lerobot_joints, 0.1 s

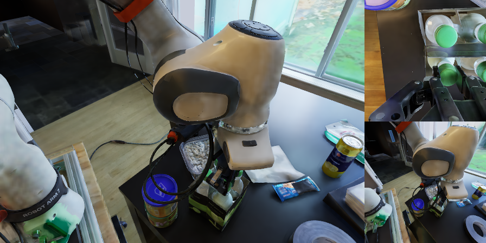R joints -2 -4 -28 -150 -5 146 47, 375 -218 160, -1 0 -100, 96 27 -1, 26. Camera 156 -402 593, 38 65 -66, 85 -52 -2
{"j1.pos": -2.2, "j2.pos": -4.2, "j3.pos": -28.2, "j4.pos": -149.6, "j5.pos": -4.8, "j6.pos": 145.9, "j7.pos": 47.0, "grip.pos": 29}

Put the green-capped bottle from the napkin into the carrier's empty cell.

{"j1.pos": -2.2, "j2.pos": -4.7, "j3.pos": -28.3, "j4.pos": -149.8, "j5.pos": -4.9, "j6.pos": 145.7, "j7.pos": 47.0, "grip.pos": 0}
